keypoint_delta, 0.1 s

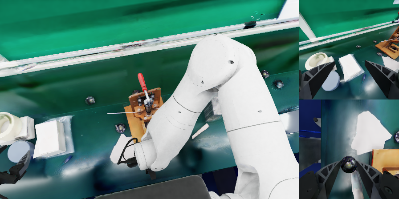R -6 841 58, -9 100 -2, -27 -1 96, 42. L -437 663 72, 17 59 79, 97 1 -22, 90. Camera 888, 0 93 36, 100 0 0

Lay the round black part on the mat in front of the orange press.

R494517494500501509509502489
